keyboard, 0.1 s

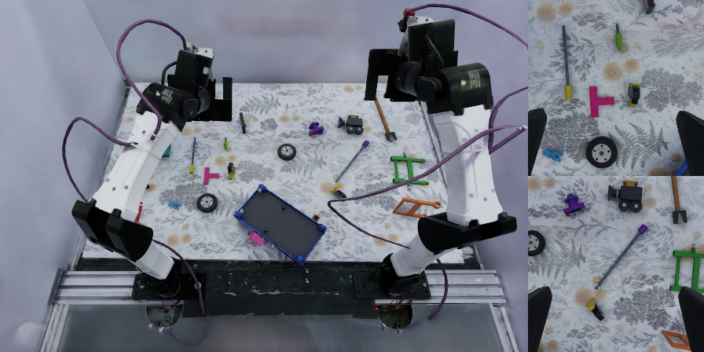R 280 545 545, 1 61 80, 100 0 -1, 91. L -152 632 563, 3 67 74, 100 1 -5, 92. Camera 937, -1 86 50, 100 1 0

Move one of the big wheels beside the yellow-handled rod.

L> d9 f10 w1
